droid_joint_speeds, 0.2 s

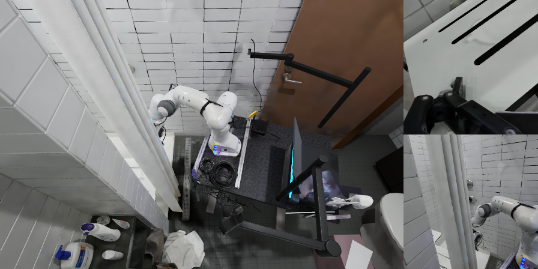R joints -8 86 6 -81 78 126 39, 540 160 -280, 9 85 -52, 90 -29 -32, 85. Camera -79 699 1120, 16 -55 -82, -96 -27 0

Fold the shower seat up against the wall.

[0.03, -0.12, 0.00, -0.15, 0.08, 0.07, -0.09, 0.00]
